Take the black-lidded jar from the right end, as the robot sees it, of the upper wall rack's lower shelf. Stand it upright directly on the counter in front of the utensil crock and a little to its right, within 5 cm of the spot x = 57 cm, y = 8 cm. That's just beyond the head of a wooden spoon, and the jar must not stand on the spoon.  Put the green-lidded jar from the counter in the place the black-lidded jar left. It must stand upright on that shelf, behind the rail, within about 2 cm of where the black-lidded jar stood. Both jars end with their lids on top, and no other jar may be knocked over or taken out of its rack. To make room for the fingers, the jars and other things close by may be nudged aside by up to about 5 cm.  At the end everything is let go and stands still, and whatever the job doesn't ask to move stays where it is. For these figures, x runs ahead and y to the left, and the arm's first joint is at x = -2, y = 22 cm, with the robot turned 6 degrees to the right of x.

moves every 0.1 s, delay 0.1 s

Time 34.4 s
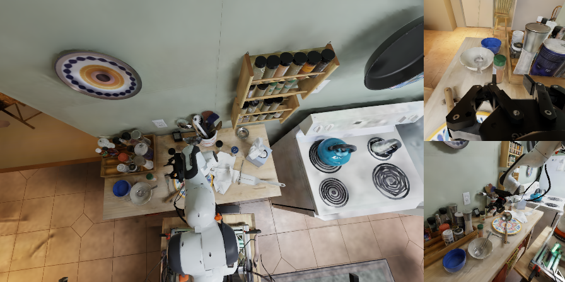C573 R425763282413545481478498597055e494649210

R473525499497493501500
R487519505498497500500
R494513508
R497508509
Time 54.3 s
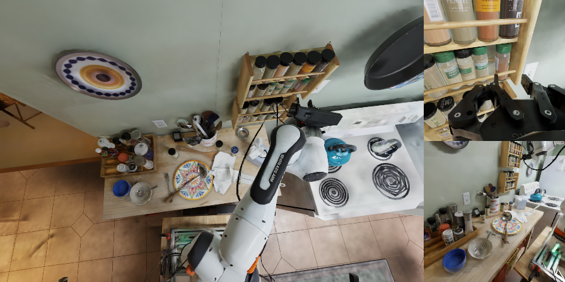C573 R595658345519529594598500480049e508645199

R493499486
R493497487
R493496488
R495496490
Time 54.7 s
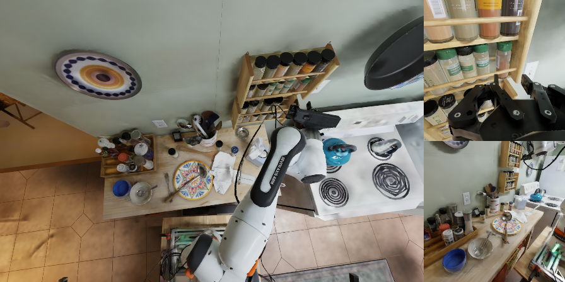C573 R594659343519528594598500480049e507645197

R497498494
R499500498
R501502501
R502502503
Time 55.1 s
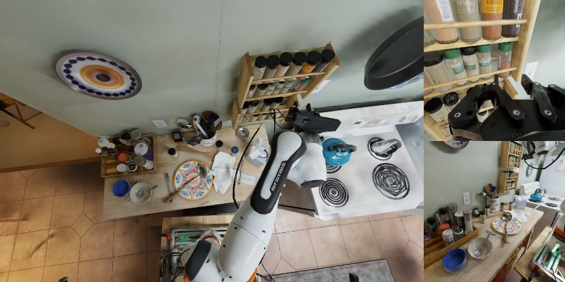C573 R593658340518527595598500481049e507644194

R502501503
R502500503
R503500503
R503500503
R503500503
R503500503
R503499503
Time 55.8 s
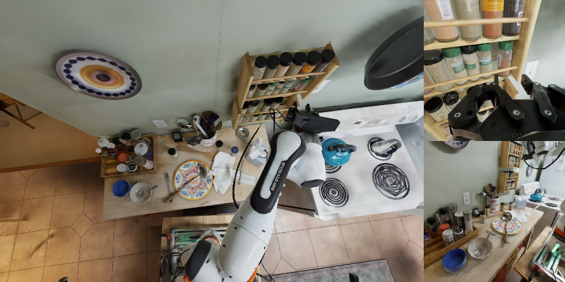C573 R593659341518528594598500481049e507644194

R502498503
R502497502
R502498501
hold
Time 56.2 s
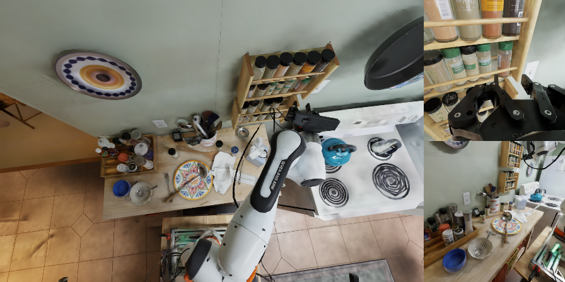C573 R593658341518527594598500481049e507644195

hold
hold
hold
hold
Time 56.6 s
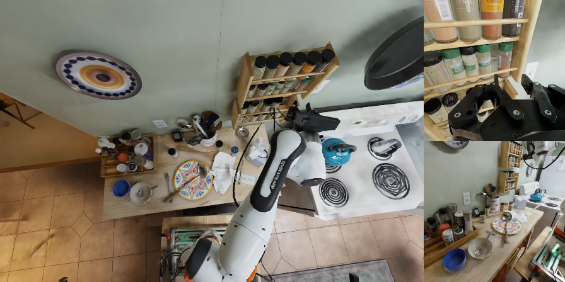C573 R593658342518527594598500481049e507644195

hold
hold
hold
hold
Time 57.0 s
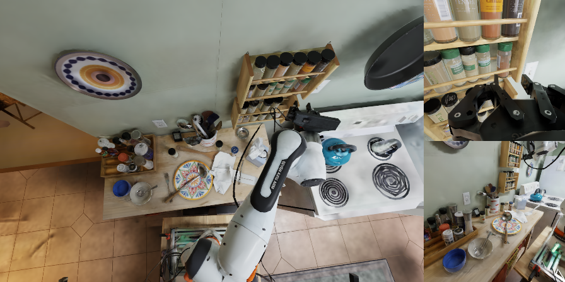C573 R593658341519527594598500481049e507644195

hold
hold
hold
hold
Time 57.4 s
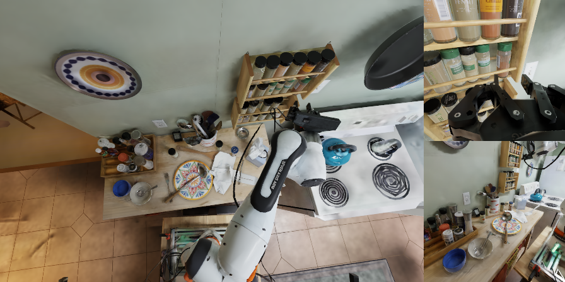C573 R593658341519527594598500481049e507644195

done
